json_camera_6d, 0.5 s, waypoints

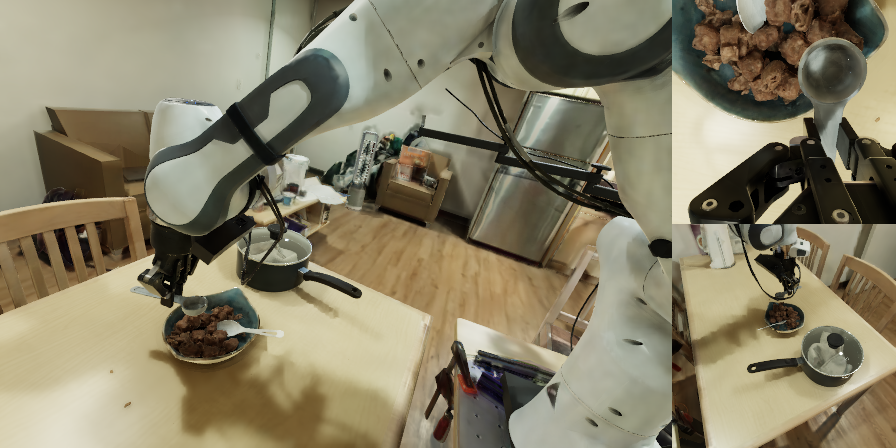R -299 132 543, -29 87 41, -20 36 -91, 19. Camera 511, 20 -90 -40
{"arm": {"position": [-0.299, 0.132, 0.543], "rotation": [0.937, 0.342, -0.072, -0.202, 0.362, -0.910], "gripper": 0.019}}

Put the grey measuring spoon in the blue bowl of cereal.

{"arm": {"position": [-0.245, 0.164, 0.569], "rotation": [0.867, 0.444, -0.225, -0.383, 0.306, -0.871], "gripper": 0.000}}
